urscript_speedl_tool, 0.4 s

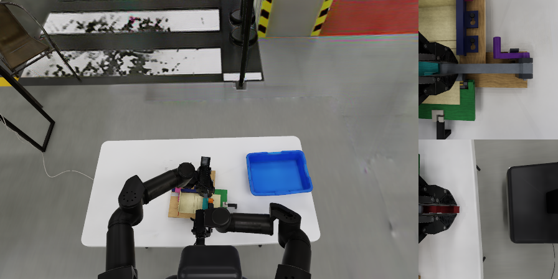R -58 1303 204, 0 100 -3, -100 0 6, 14. L -46 1277 395, 0 100 1, 100 0 -7, 18. Camera 1339, -2 87 49, 100 2 0

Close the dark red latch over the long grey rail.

speedl(in_tool([-0.020, 0.000, -0.028, 0.00, 0.56, 0.00]), a=5) # right
rq_move(236) # right
speedl(in_tool([0.000, 0.001, 0.003, 0.00, 0.00, 0.00]), a=5) # left
rq_move(255) # left
